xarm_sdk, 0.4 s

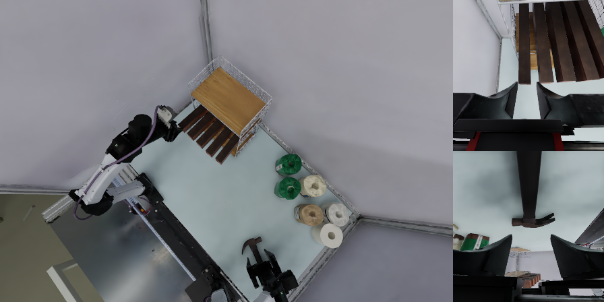R 245 -314 84, 5 23 -97, -96 27 1, 86. L 332 361 326, 87 8 -49, 8 -100 -1, 41. Camera 295 -15 1124, 16 19 -97, 77 -64 0
right.set_servo_cartesian([244.8, -314.1, 83.6, 179.3, 13.6, -106.1])
right.set_gripper_position(850)
left.set_servo_cartesian([332.5, 360.7, 325.7, -179.0, -60.8, 3.8])
left.set_gripper_position(400)

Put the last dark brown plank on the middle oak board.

right.set_servo_cartesian([248.0, -315.7, 139.5, 181.0, 13.4, -105.7])
left.set_servo_cartesian([242.1, 349.6, 301.6, -179.6, -57.7, 4.5])
left.set_gripper_position(848)
